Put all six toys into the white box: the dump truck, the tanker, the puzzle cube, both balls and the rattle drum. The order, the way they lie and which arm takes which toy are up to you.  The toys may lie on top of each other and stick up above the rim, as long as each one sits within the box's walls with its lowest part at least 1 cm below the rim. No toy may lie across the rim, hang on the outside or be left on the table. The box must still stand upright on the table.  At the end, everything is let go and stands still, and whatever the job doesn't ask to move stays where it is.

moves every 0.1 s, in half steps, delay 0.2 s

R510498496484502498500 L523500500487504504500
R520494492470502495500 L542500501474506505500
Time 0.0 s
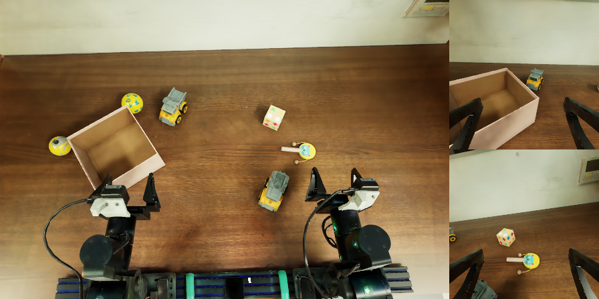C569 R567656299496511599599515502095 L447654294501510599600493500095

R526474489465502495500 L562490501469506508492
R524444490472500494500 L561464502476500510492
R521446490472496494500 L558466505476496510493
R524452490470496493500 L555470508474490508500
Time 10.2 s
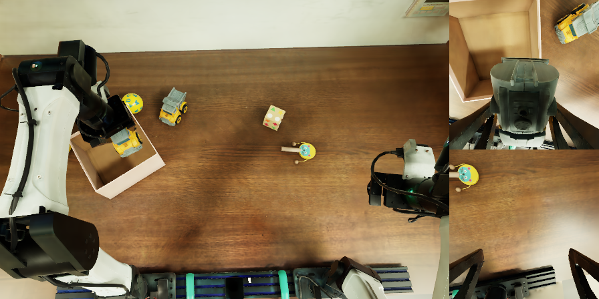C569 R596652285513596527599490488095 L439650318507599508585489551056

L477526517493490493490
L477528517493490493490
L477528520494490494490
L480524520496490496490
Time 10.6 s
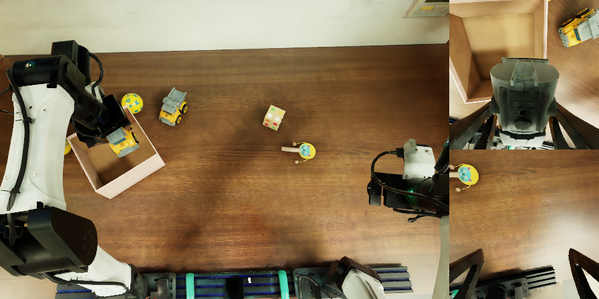C569 R596652285513596527599490488095 L437651318508599507583489554056

L484520518497492494490
L488520517496494496490
L490518515496494496490
L490518515496494496490
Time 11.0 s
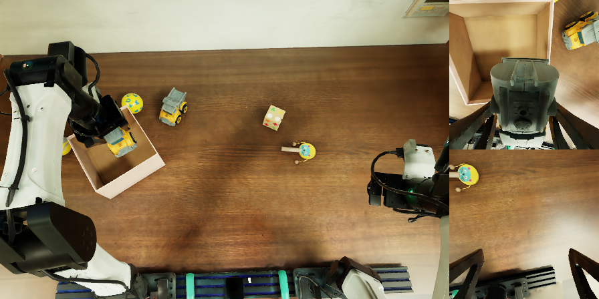C569 R596652285513596527599490488095 L435652318509599507583489555056

L491518517496494496490
L493516513497496497490
L497506508
L499498504
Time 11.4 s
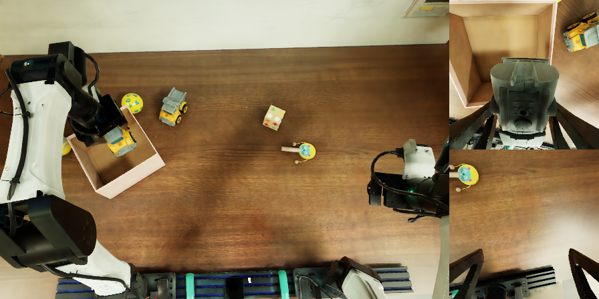C569 R596652285513596527599490488095 L435654319510599505582489557056

L499498504
hold
hold
hold
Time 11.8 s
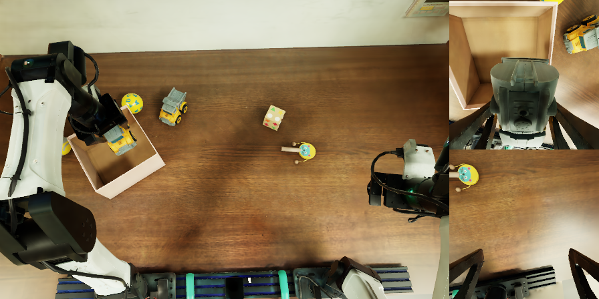C569 R596652285513596527599490488095 L434654320510599506581488557056

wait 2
L507508501
L513516504
L513534496
L512550483493500499490
L516562473490502498490
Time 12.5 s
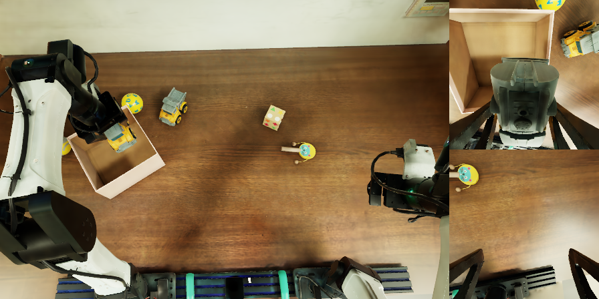C569 R596652285513596527599490488095 L434655322510599509581487558056

L519560473493502499490
L523564475
L527566473
L527570473
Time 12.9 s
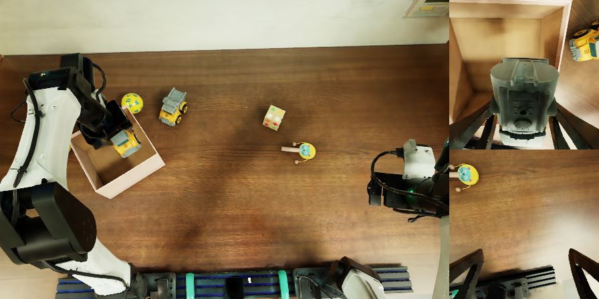C569 R596652285513596527599490488095 L434666322510599507580488559056

L527574471
L522548473
L519538473
L516536479
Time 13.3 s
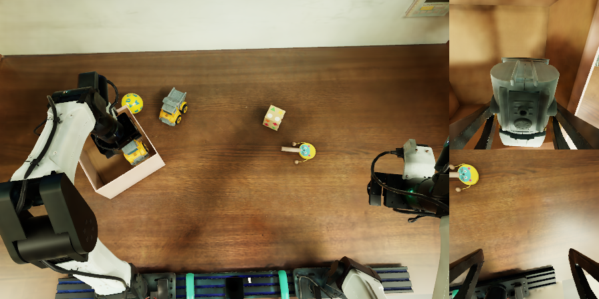C569 R596652285513596527599490488095 L436678320511599506580488559056

L516530476497504500514
L516518476496504501507
L514508480497504500505
L514504480
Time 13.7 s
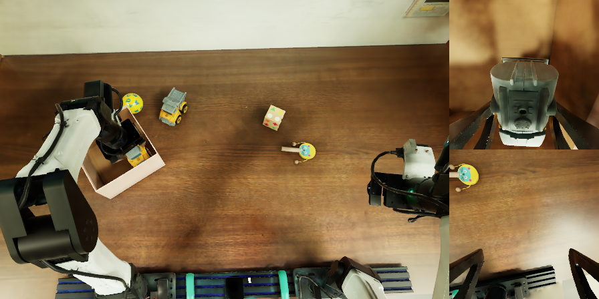C569 R596652285513596527599490488095 L437683320510599507580487559060

L513504479
L514504480
L511500486
L504462499
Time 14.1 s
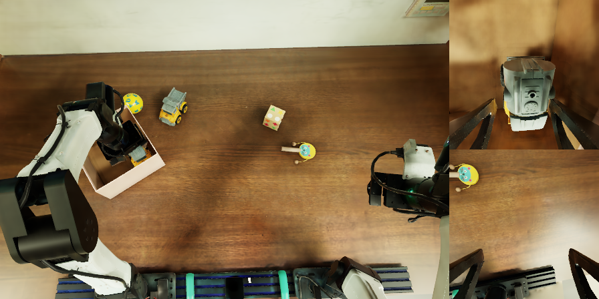C569 R596652285513596527599490488095 L437685319511599506580488559062

L500428508
L503404525508514503500
L508392545518528504500
L519416554521540504505
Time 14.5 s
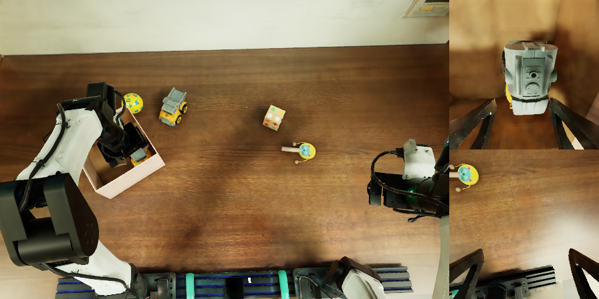C569 R596652285513596527599490488095 L439680316511599502581490558062

L526444561520548506505
L532462564516552504508
L535474564511554506505
L535492567510554507507
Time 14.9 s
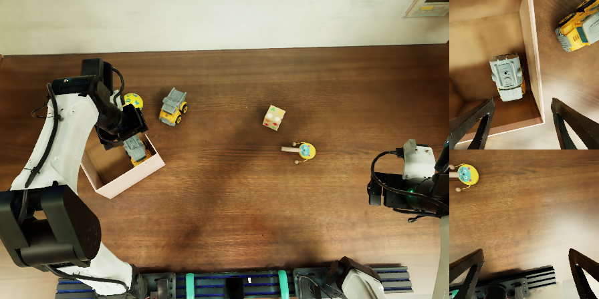C569 R596652285513596527599490488095 L442666324510599511590486542068

L537500567510554507505
L537502567508554509508
L536506568508554509506
L536512568510554510500
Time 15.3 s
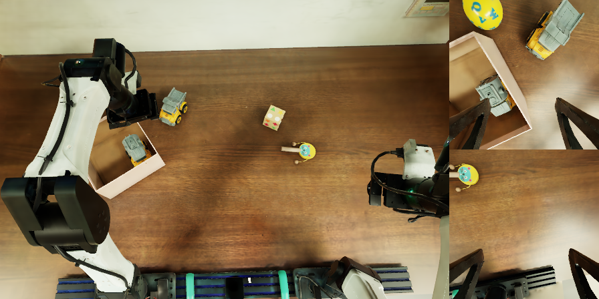C569 R596652285513596527599490488095 L449662335511598517598486516077

L535516567510552510500
L522516546506538509500
L518520541504536510500
L515522541504532510500
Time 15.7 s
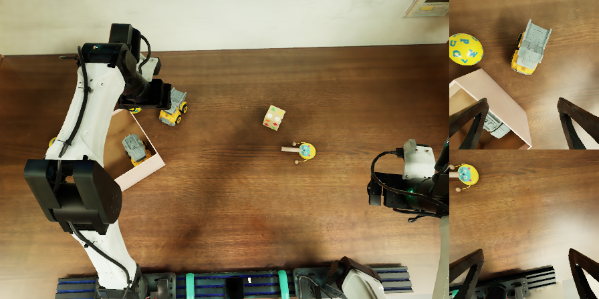C569 R596652285513596527599490488095 L455662345512597520599490491081

L518524544504532510500
L512526533501526507500
L504528527500522508500
L498528524501520507500
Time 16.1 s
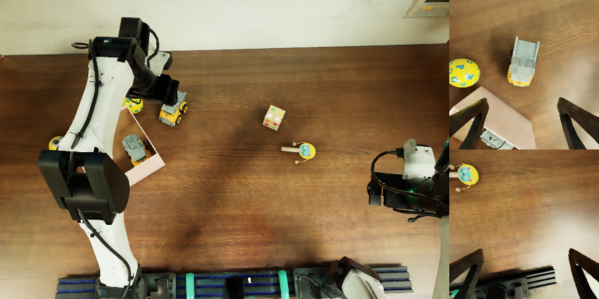C569 R596652285513596527599490488095 L459663351513597522597493476081

L497530523501520507500
L498530524501518507500
L498530527501518507500
L497530528504516507500
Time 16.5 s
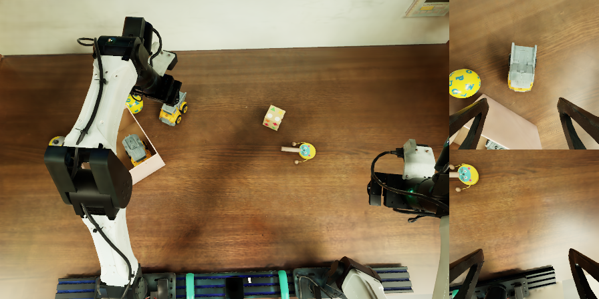C569 R596652285513596527599490488095 L459665353513597522594495467081

L498530527504516507500
L497526520501512507500
L497528511497510506500
L497526511499506504500
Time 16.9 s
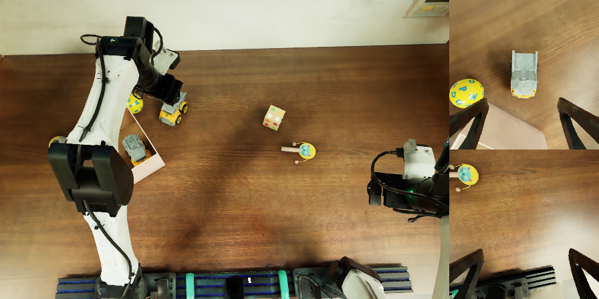C569 R596652285513596527599490488095 L459666356513596525592498461081

L497522511499504504500
L497520511
L497522508
L497518508
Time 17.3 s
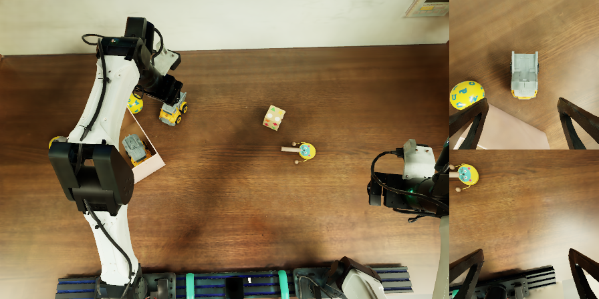C569 R596652285513596527599490488095 L459667356513596525591498460081

L499510507
L500500506
L500496503
hold
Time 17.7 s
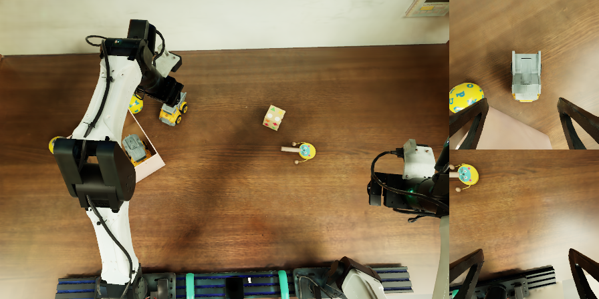C569 R596652285513596527599490488095 L459670357511597523591499459081

hold
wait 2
L503522492
L506546486499502499500
L506570477
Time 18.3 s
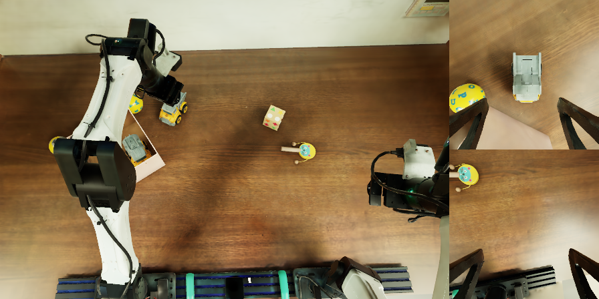C569 R596652285513596527599490488095 L459669358511596524591500458081

L506568475
L503554486
L500546492
L500524494500502500484
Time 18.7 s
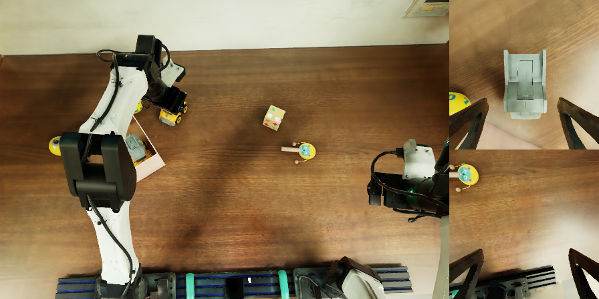C569 R596652285513596527599490488095 L460682357512597523591499458081

L500516489497502500484
L497514486497502500492
L499514484
L499514484
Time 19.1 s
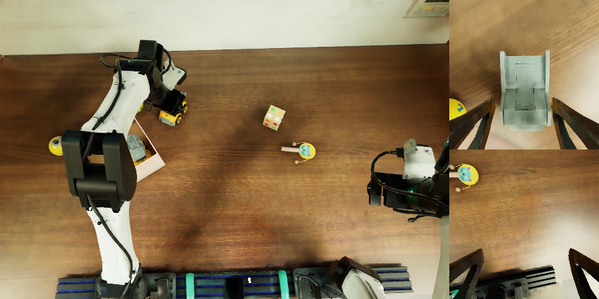C569 R596652285513596527599490488095 L460685358512596525590500457066

L499508487
L499502493499500499460
L499496496500500500460
L500496497500500500460
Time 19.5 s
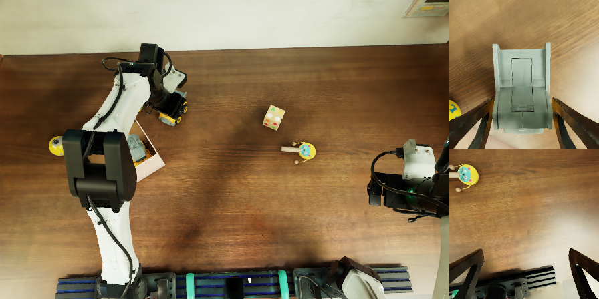C569 R596652285513596527599490488095 L460687356512597523590499457061

L500496497500500500460
L500496497500500500460
L500456500500496500490
L499418504499494499490
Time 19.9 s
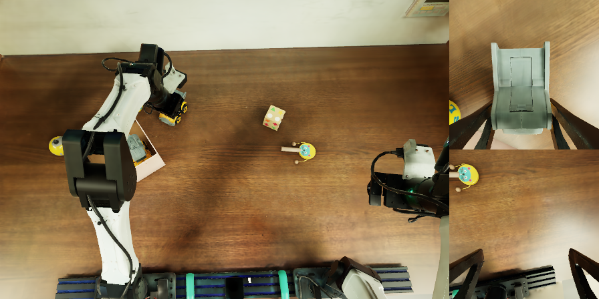C569 R596652285513596527599490488095 L460687356512597523590499457056

L493374504500482500490
L488348517508472500490
L465354498507462501490
L445366481506458503490
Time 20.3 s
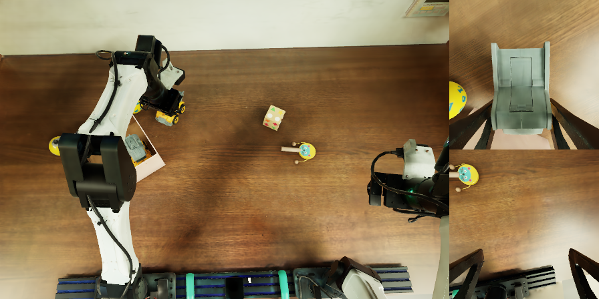C569 R596652285513596527599490488095 L459677352511598516591497459056

L437386467504456504490
L430396462508454506490
L433412457510452507490
L438432446506452506490
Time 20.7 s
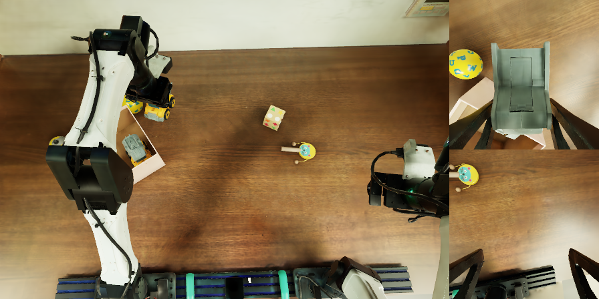C569 R596652285513596527599490488095 L454662346507599512597496475056

L439452437500452506490
L437464436497452506490
L434468436497452508490
L434466436498452510490
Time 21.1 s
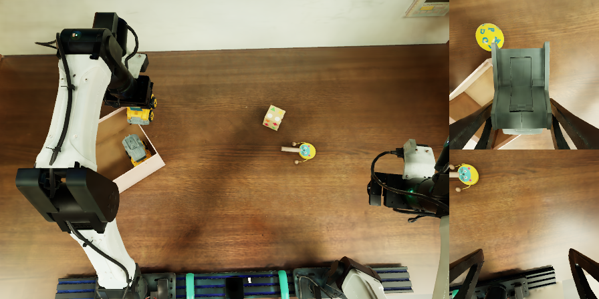C569 R596652285513596527599490488095 L446652338501599514600499495056

L434468436500454508490
L434472436501454510490
L434478438501454510490
L433484440500454511490
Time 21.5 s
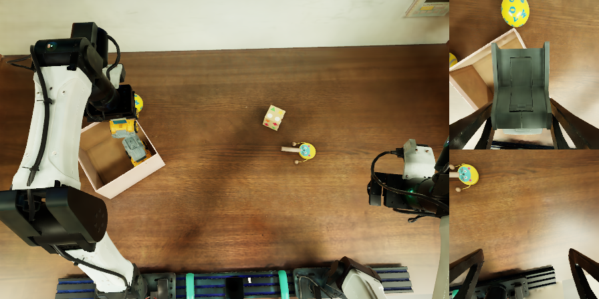C569 R596652285513596527599490488095 L437650327496599511599503516056

L437490444500456511490
L444494451501460510490
L454494461504466510490
L465492476506474509490
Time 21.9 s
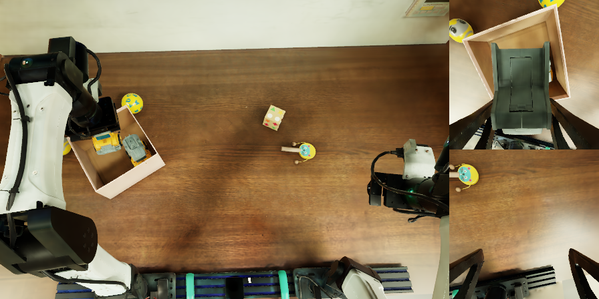C569 R596652285513596527599490488095 L428650316490599505593507537056

L472496483506478509490
L476502487506480509490
L478504486504480507490
L478502488504480507490
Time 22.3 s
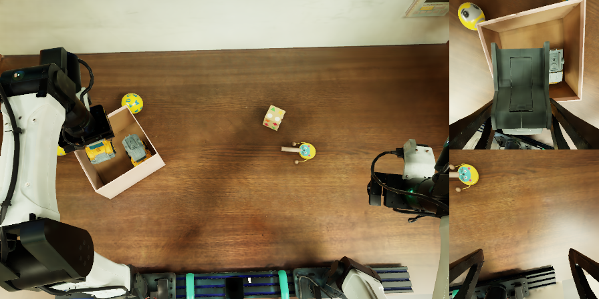C569 R596652285513596527599490488095 L425651312488599505589509545056

L479500490504482507490
L479498490504482507490
L479498490504482507490
L479494493506484509490
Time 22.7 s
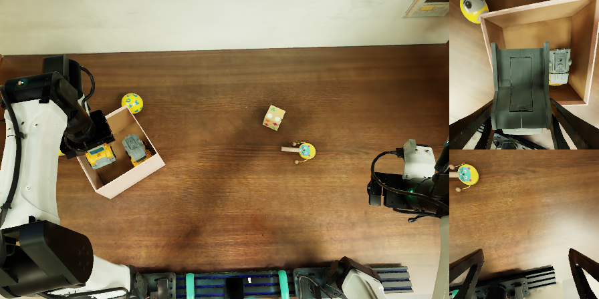C569 R596652285513596527599490488095 L424654310486599503586510550056

L480492497504488507490
L483488500506490506490
L484488501506490506490
L484488501506492506490
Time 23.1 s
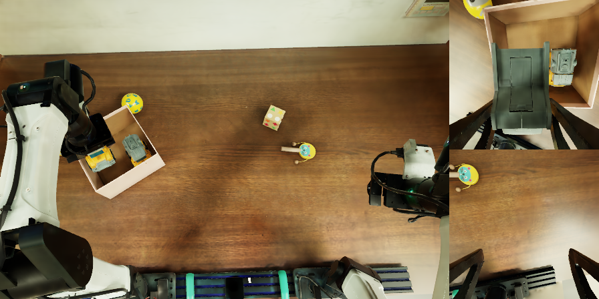C569 R596652285513596527599490488095 L423655309485599503584511553056

L484486501506492506490
L486488500504494504490
L490492501
L496494504
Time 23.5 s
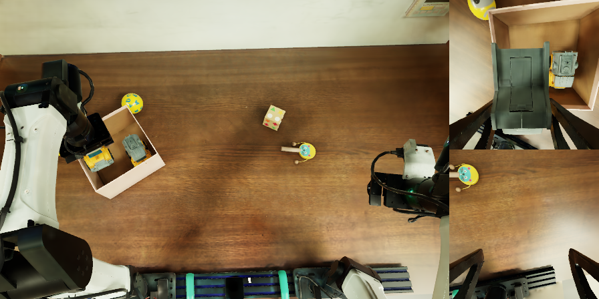C569 R596652285513596527599490488095 L422654309484599504583512555056

L499494504
L500496503
L501496504
L501496504
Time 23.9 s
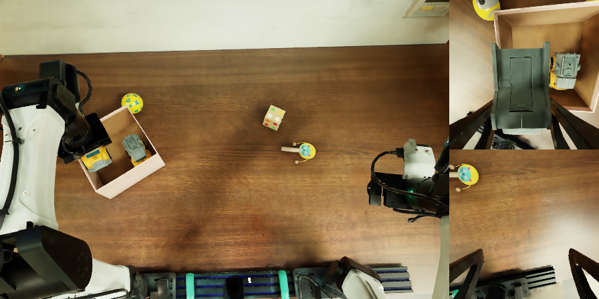C569 R596652285513596527599490488095 L421654309483598504582512556056

L501496504
L500496503
L500496503
L500496503
L500496503
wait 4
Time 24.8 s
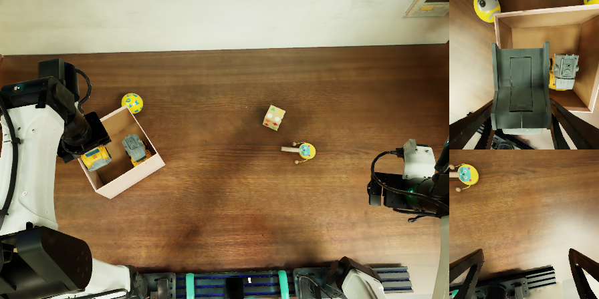C569 R596652285513596527599490488095 L421654309482598505582512556056

L499512499
L494524497500498500490
L496544493
L499564482492498497490
L503578475489500497490
L506584475490500498490
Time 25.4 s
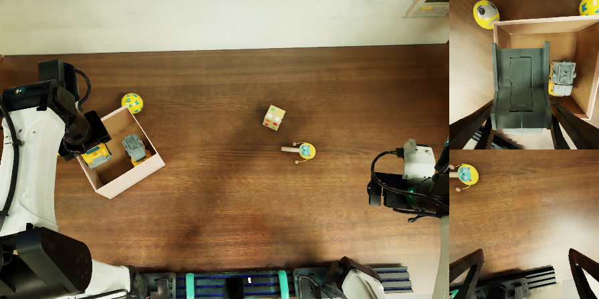C569 R596652285513596527599490488095 L420656311482598509581510557056

L507586470490500498490
L507586470490500498490
L509588469490500498490
L510590470490500498490
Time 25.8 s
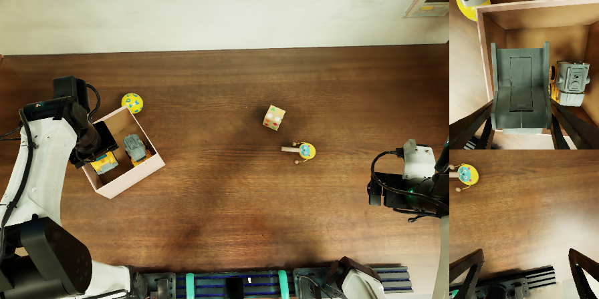C569 R596652285513596527599490488095 L421667310482598509581510557056

L509578469490500498490
L507568468487500498490
L506550472487498498514
L505538473487498498509
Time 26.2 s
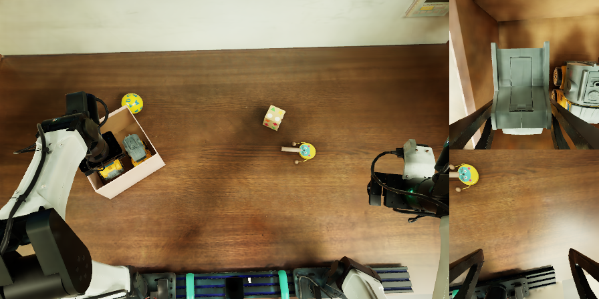C569 R596652285513596527599490488095 L421677309482598510581509558056

L505532476487498498507
L506532475487500498500
L506532475487500498500
L506534475487500498500
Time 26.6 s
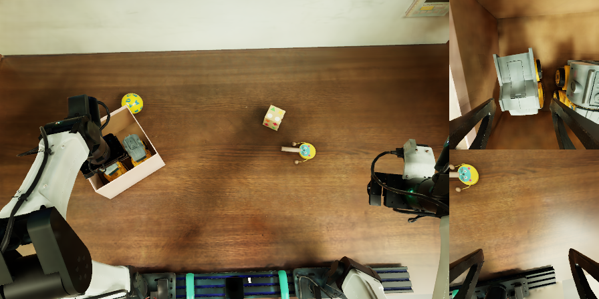C569 R596652285513596527599490488095 L421679309481598510581510558064

L506528480490500498500
L503488494493500499500
L500450506
L521416521503506497500
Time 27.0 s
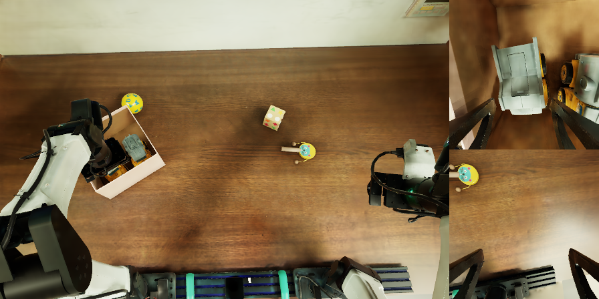C569 R596652285513596527599490488095 L421681306482598506581512557064

L539400540511514497500
L563416539511520494500
L574428539514522492500
L582444538516520490505
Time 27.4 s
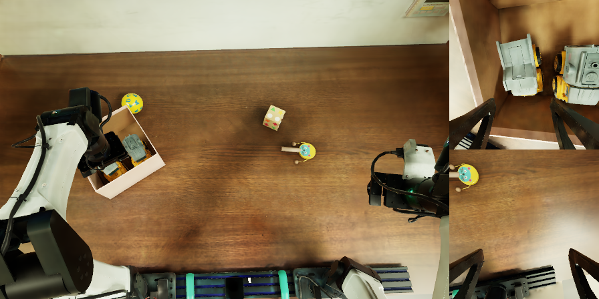C569 R596652285513596527599490488095 L426671308483598503584513552064

L587452538517520489505
L589462536516520487506
L590470535516520487500
L590474538513520487505
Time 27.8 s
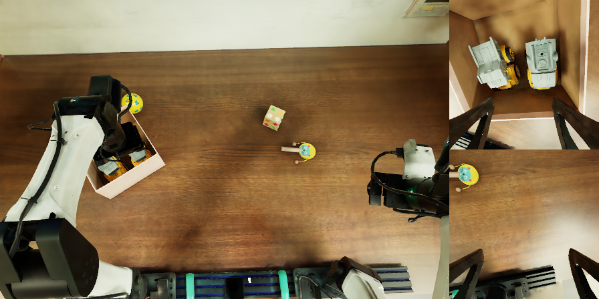C569 R596652285513596527599490488095 L437667312486599508590510543069

L593478541513522487500
L594480548514522489500
L596488544511522489500
L594490539510520490500
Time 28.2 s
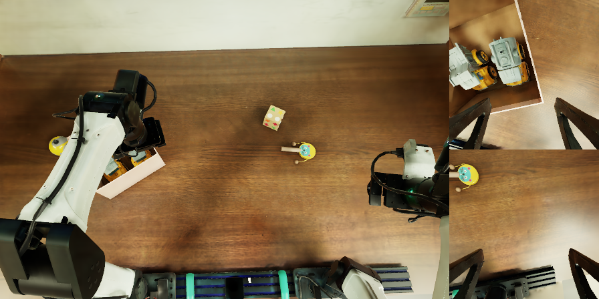C569 R596652285513596527599490488095 L450665316490599514594505532075

L593488538511520489500
L594490536511520489500
L594490536511522489500
L596492535510522490500
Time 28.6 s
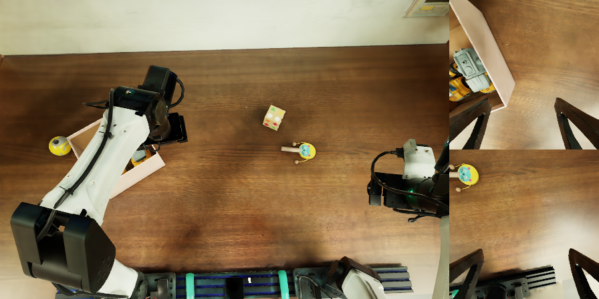C569 R596652285513596527599490488095 L464665321494598519598502521075

L596492535510522490500
L596494535510522490500
L596494535511522492500
L594494534511524492500
